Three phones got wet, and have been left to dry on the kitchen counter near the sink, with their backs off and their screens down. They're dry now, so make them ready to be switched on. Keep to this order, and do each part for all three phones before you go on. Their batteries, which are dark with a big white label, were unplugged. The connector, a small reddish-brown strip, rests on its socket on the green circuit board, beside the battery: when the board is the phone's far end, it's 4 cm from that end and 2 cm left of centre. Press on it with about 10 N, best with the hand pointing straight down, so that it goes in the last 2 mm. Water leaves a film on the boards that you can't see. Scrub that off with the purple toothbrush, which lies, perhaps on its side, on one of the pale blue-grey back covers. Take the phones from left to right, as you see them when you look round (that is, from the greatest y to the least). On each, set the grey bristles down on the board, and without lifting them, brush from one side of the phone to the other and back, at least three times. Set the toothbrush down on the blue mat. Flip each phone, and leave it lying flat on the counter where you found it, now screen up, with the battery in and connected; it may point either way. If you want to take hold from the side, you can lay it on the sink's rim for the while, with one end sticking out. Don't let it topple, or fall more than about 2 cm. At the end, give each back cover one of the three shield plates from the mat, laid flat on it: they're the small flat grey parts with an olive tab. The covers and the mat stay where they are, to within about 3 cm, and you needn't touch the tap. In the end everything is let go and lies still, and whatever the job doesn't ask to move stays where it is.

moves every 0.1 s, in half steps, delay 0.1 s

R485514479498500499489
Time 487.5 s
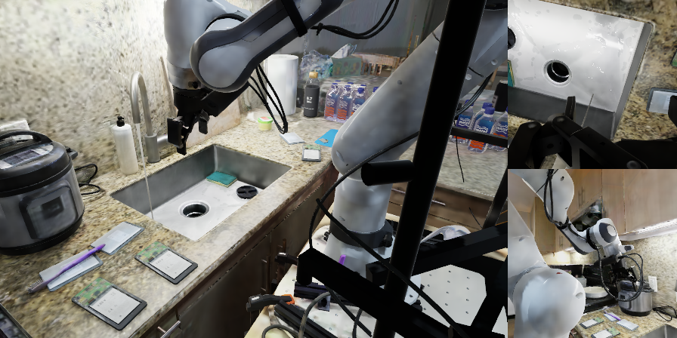C527 R463579436490596528456521413089e578482383

R468528458494500498489
R452542438493502497491
R455534446492502499500
R448534443489504500489
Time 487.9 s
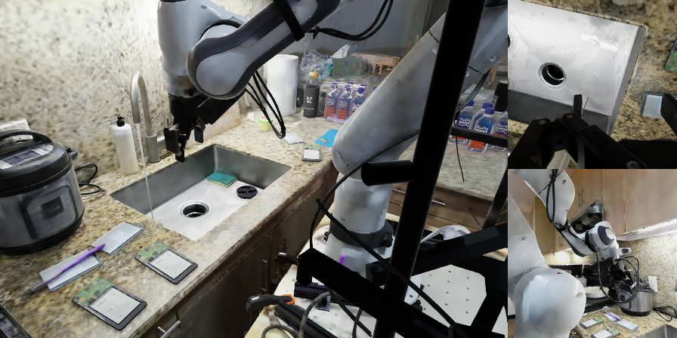C527 R461583431492596527457521412077e575481384

R443534441489504500489
R435538433489504500491
R445530446491504501500
R442534443489504500489
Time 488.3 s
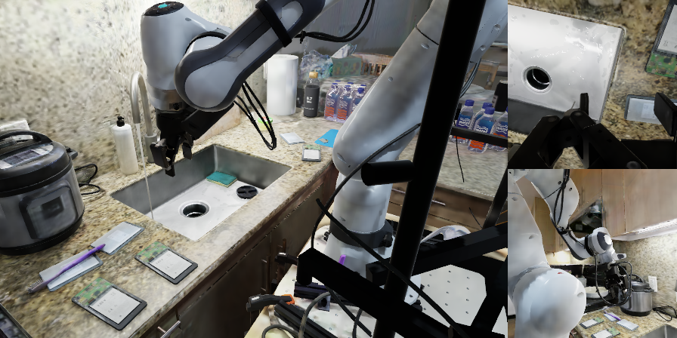C527 R455589423493597524457519412066e568479386

R441536440487504499489
R436540431487504499492
R446530442490504498500
R445534440490504498489
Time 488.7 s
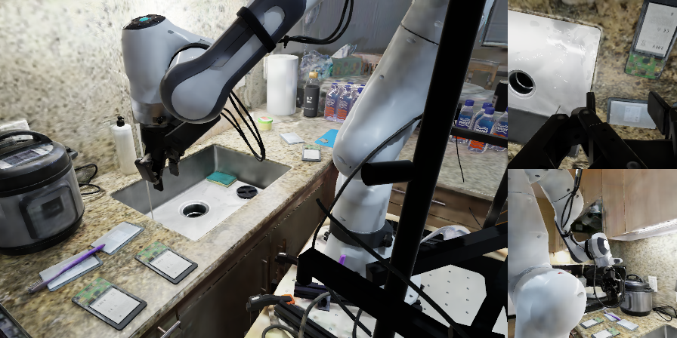C527 R449594416494598520456516411055e559478390

R441536438490504498489
R434540431489504500491
R446530449492504499500
R444534448492504499489
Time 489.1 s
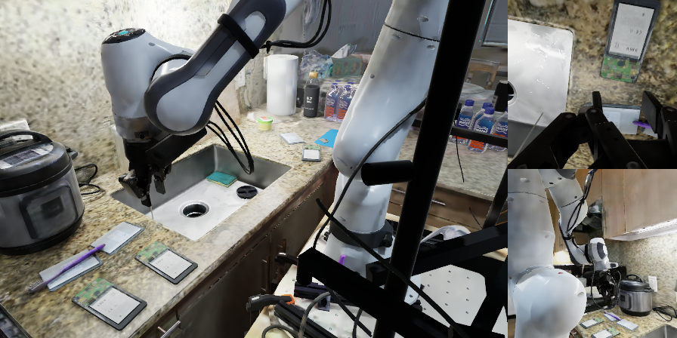C527 R443600407496599516456512411044e550478393

R440536446492504499489
R433542437492504499491
R445532451494502499500
R442536447494502499489
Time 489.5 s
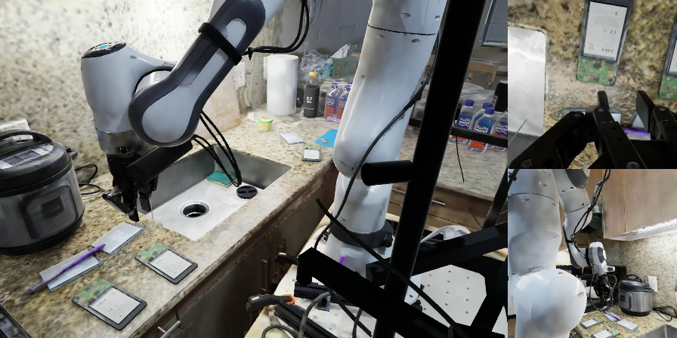C527 R437605399497599512455509411033e541479397

R438538446492502499489
R433542437492504499492
R444532448494504499500
R443536445494504499489
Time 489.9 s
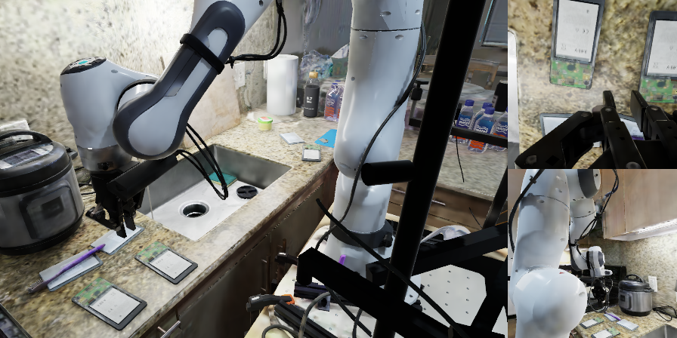C527 R431610391498600508454507411022e531481401

R439538444494504499489
R437540439492504499491
R444534448494504499500
R448532454494504499489
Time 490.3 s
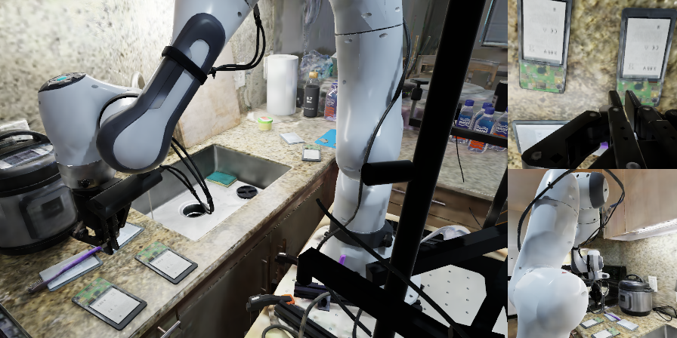C527 R425615383499600505453504412011e522485404

R451526462496504500489
R455522468497502501491
R459518474
R464516478499502502500
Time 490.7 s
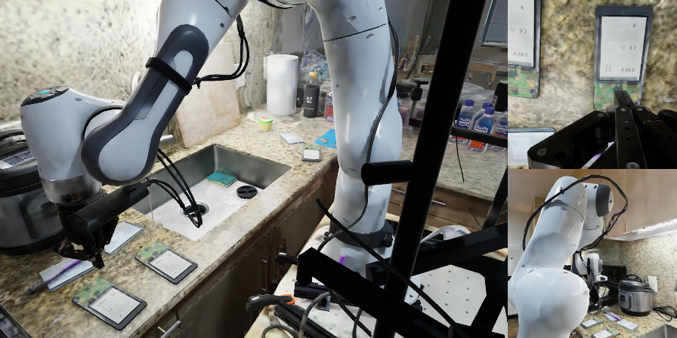C527 R421620377500600502453502412000e515488406

R468514484
R471512488500504500500
R472510490
R472510490
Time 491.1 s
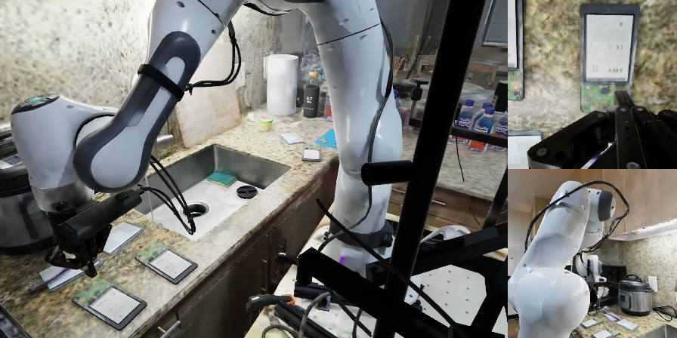C527 R418622373501600500452500412000e511491407

R473508491502502501500
R478506495
R483502499
R485500505
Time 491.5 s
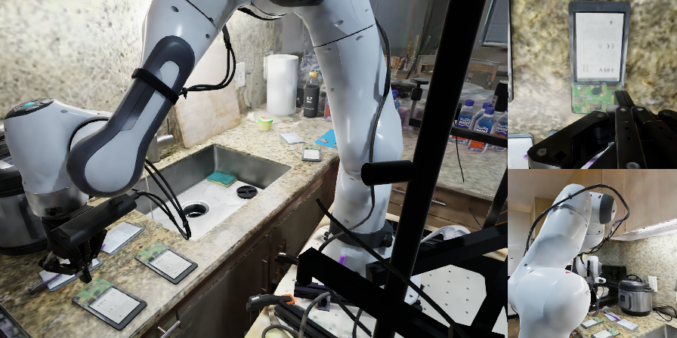C527 R416623371501600499452499412000e509492407

R486498507
R486498507
R489498506
R491498505
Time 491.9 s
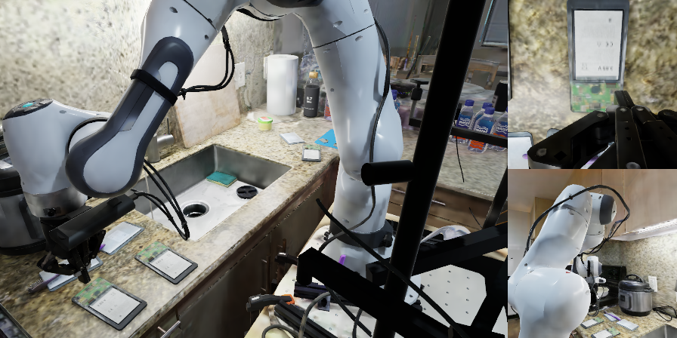C527 R415623371500600499452499412000e508493407

R495500502
hold
hold
hold
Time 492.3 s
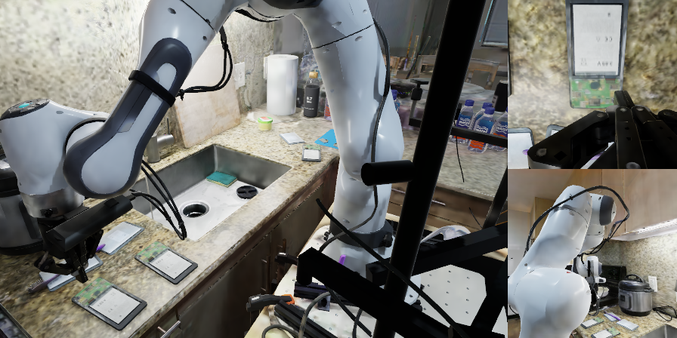C527 R414623372500600500451500413000e508493406

hold
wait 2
R499516502
R498532504
R497546503
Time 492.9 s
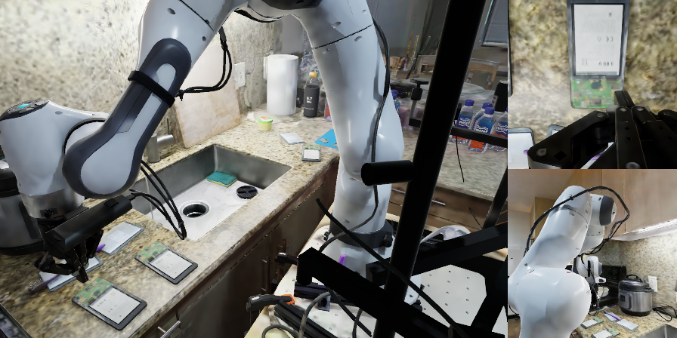C527 R414624372501600501451501413000e507494407

R493556501
R488544497
R487540495496500505500
R485534494496502505500
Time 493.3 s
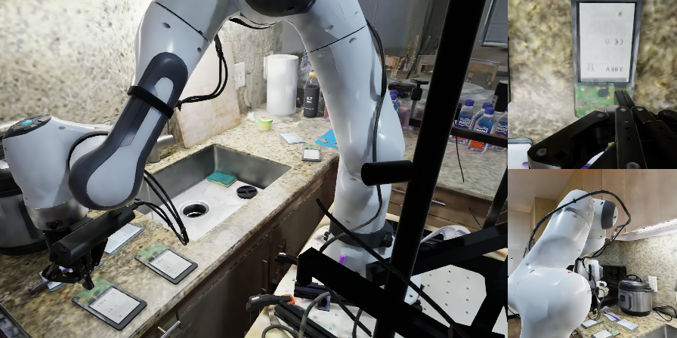C527 R415630373502600502452503413000e504496407

R487530495496502505500
R489526495
R489524495
R492516494
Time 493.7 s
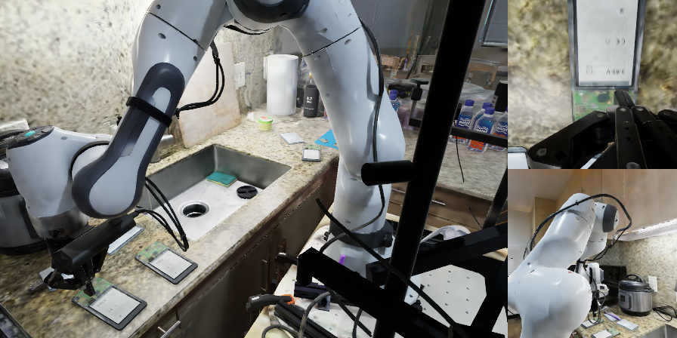C527 R415635374502600501451502413000e501499408

R492514494
R494514493
R494516493
R496518494
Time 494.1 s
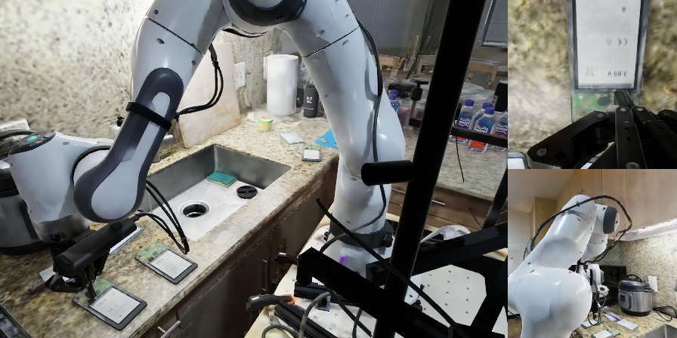C527 R415637374502600501451502413000e500500408

R496514494
R494508493
R496506494
R496506494
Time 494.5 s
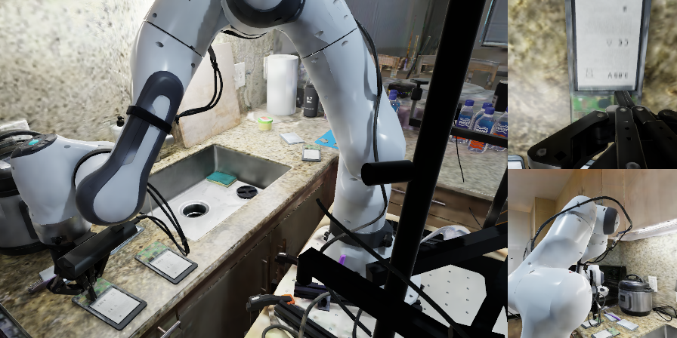C527 R415638374502600501451502413000e499500408

R496506494
R496506494
R498506495
R502506496
R503502499
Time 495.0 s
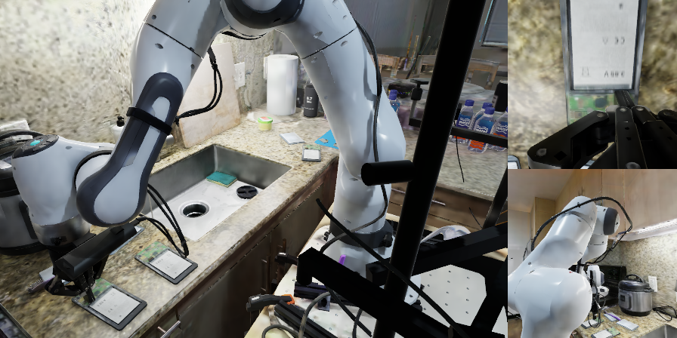C527 R414639373501600500451501413000e499501408

R504504500
R504502500
R506510501
R508516501
R508522501499500497500
R511530500
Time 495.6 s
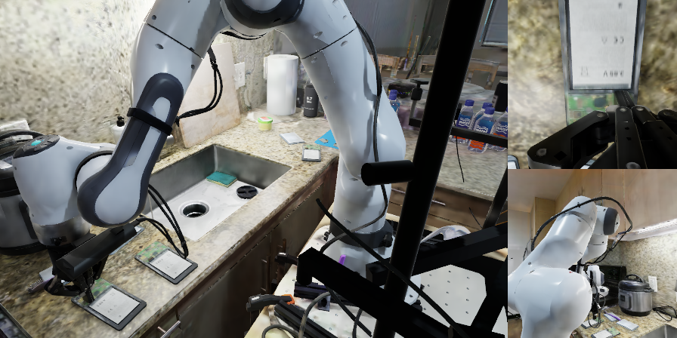C527 R413639373500600500451500413000e499501408

R511530500
R511534500
R513540501
R513542501498500495500
R514548502498500495500
R514554502496500494500
R514556502496500494500
R514556502496500494500
R514554502496500494500
R514554502496500494500
R514554502496500494500
R514554502496500494500
R514554502496500494500
R514554502496500494500
R514554502496500494500
R512514503497500497500
R507474503
R520454524498502499500
R535434545
R554434566498504499500
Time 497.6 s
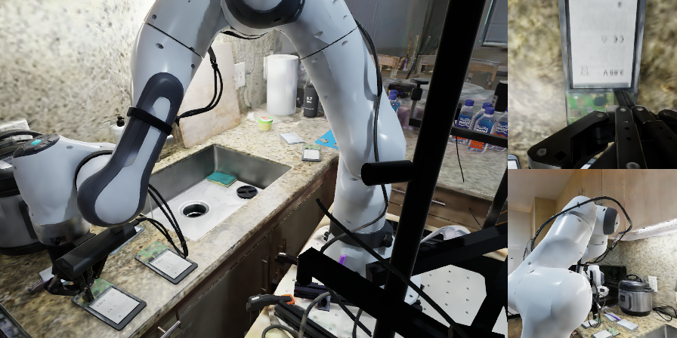C527 R413638374500600500450500413000e500500408

R571438582501506498500
R580450584
R585460582499504497500
R585464575498504499500
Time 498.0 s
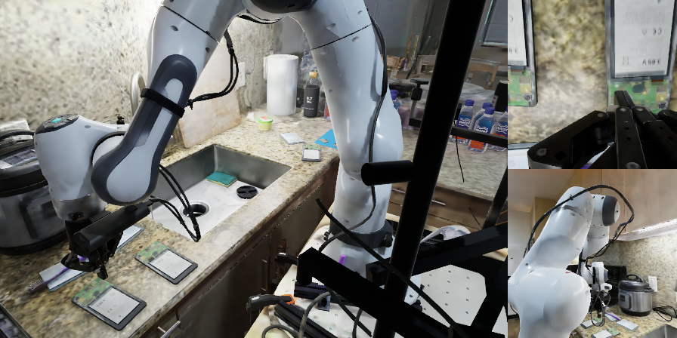C527 R419632385500600501446501416000e507494410

R581466571
R564470553498502499500
R557470544
R550472536498502499500
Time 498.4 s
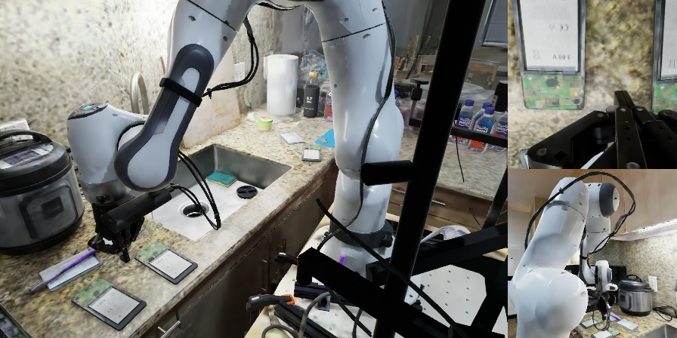C527 R427631395500600501444501417000e514489410

R545474532
R541476531
R538476527
R534478523
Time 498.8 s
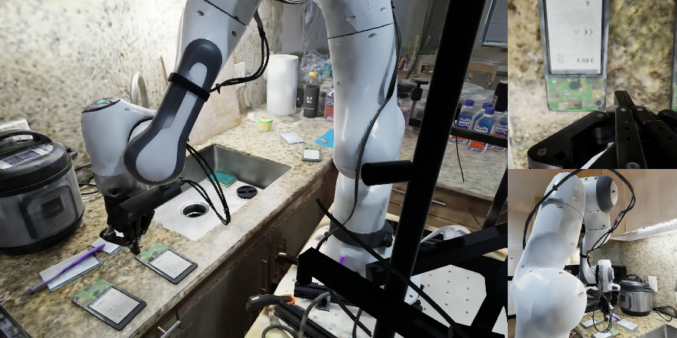C527 R432630399500600501442501418000e518487410

R531478520497500501500
R529478519
R529480519
R527480518
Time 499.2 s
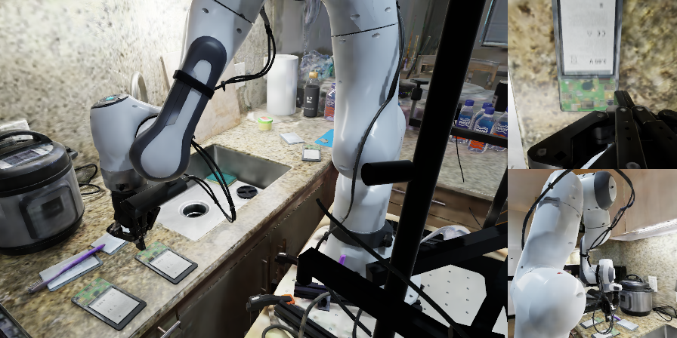C527 R434629402500600500441500419000e521486410

R523482512
R518482508
R516482503
R514484502
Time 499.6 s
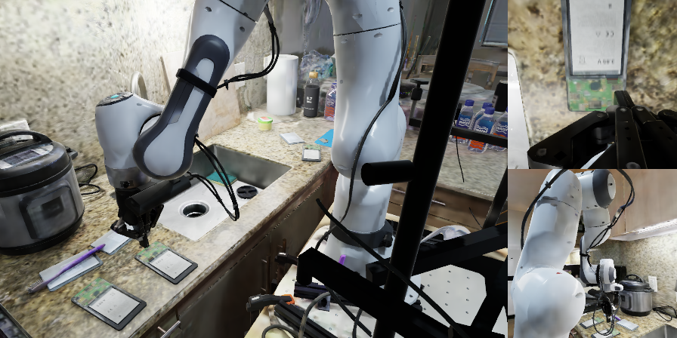C527 R435629403500600500441500419000e522485410

R514484502
R514484504
R514484504
R511488505
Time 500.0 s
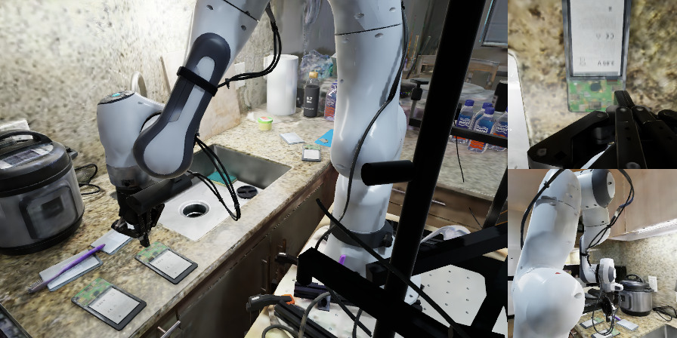C527 R436628403500600499442499419000e523484409

R507492503
R504498500
hold
hold
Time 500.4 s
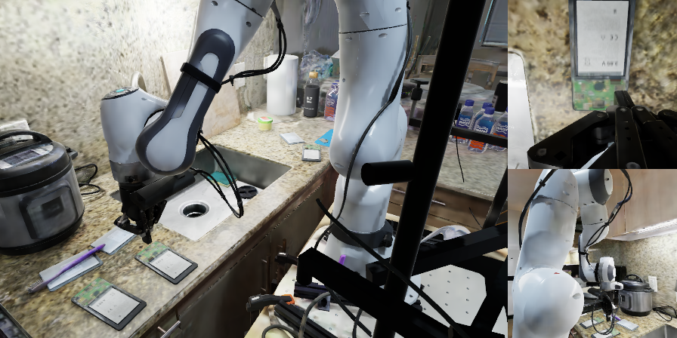C527 R437626404499600500442499418000e525483408

hold
hold
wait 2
R496502498
R496502500
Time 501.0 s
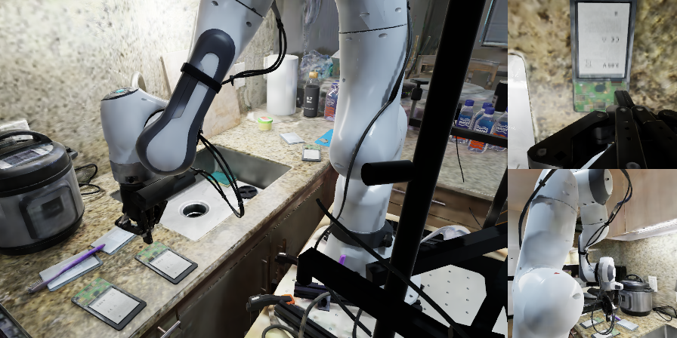C527 R438626404500600500442500418000e525483408

R494502499
R494502499
R494502499
R496502498
R496502498
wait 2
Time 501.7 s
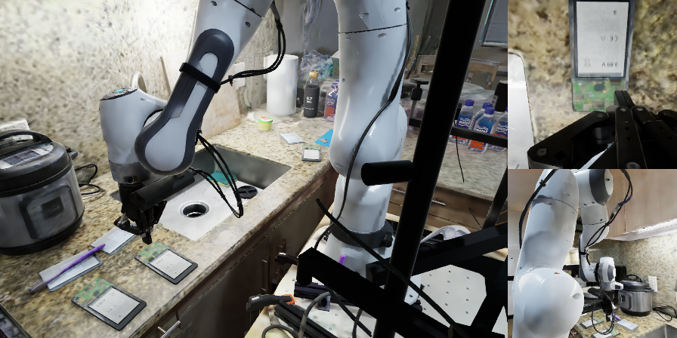C527 R437626404500600499442499418000e525484409

hold
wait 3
R499516502
R497530501
R497530501
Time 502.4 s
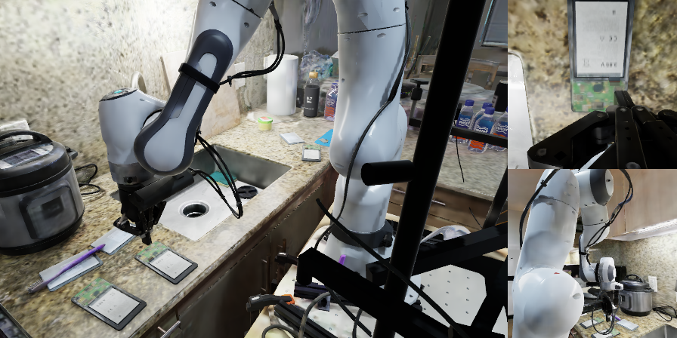C527 R437627404500600499442499418000e524484409

R493536501
R487536499
R486534498
R486530496
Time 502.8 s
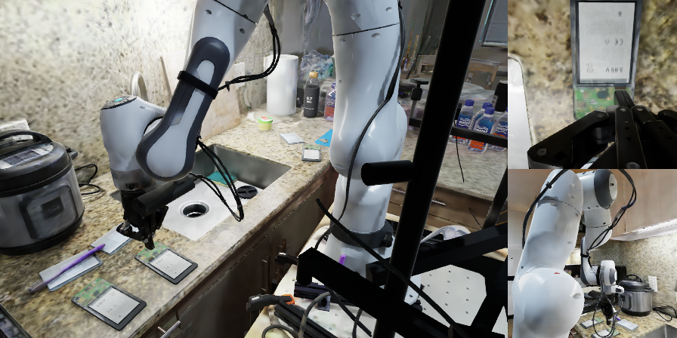C527 R438631404502600499442500418000e521486411

R489528495
R491524496
R493522497
R493520497502500505500
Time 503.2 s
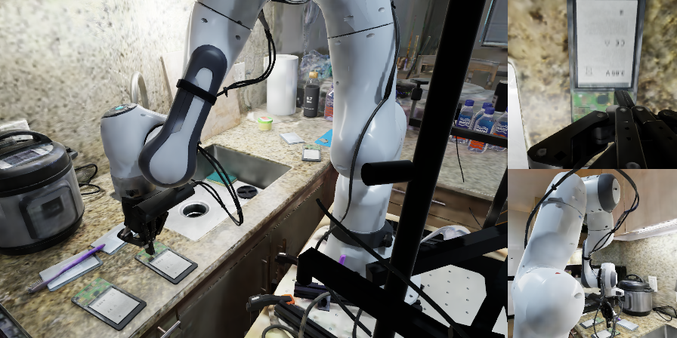C527 R438635404502600499442500418000e518487413

R493520497502500505500
R493514497502500505500
R493510497502500505500
R490506498502500505500
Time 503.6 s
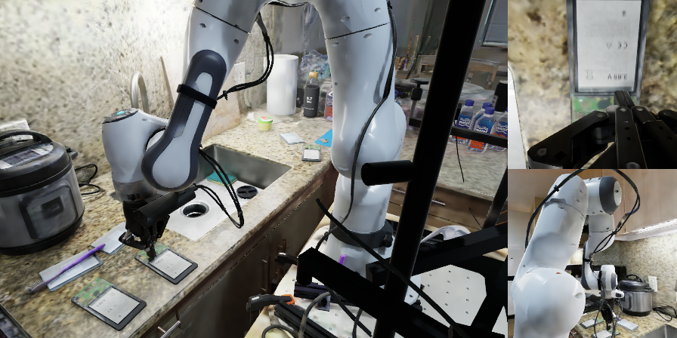C527 R438637404503600499442501419000e517488413

R490504498502500505500
R490502498502500505500
R493502497502500505500
R494502498
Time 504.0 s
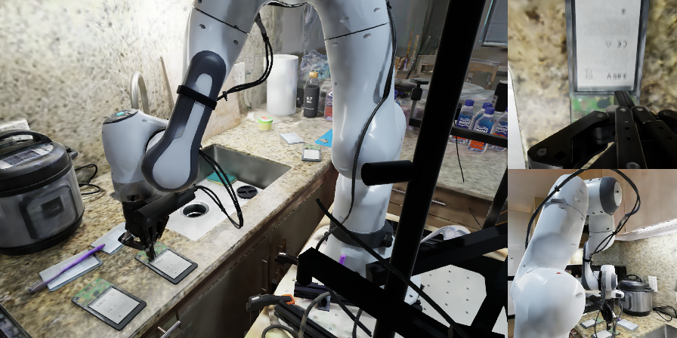C527 R437637404502600499442501419000e516488413

R496502498
hold
hold
hold
